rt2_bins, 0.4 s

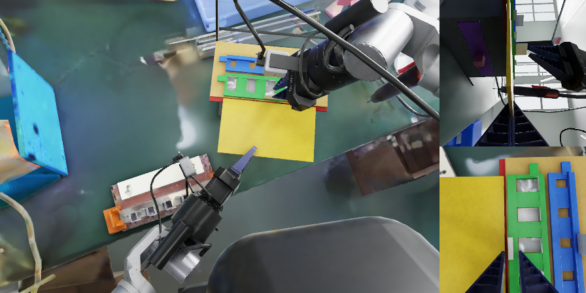R 440 -134 154, 14 48 -87, 97 -26 1, 18. L 330 -65 111, 71 -70 -1, 0 -1 100, 3. Camera 152 36 919, 24 -4 -97, -15 -99 0

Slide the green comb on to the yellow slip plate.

0 129 132 121 128 128 128 213 129 128 126 128 128 128 255
